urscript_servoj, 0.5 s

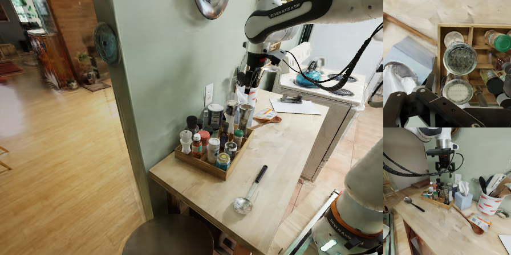R joints -9 -5 -4 -115 1 111 -37, 523 -121 284, 0 0 -100, -36 93 0, 88. Camera 37 566 629, 66 -49 -57, -59 -81 0
servoj([-0.1616, -0.0868, -0.0753, -2.0094, 0.0239, 1.9459, -0.6373])
rq_move(0)

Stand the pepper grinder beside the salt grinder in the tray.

servoj([-0.1626, -0.0773, -0.0753, -1.9982, 0.0191, 1.9405, -0.6262])
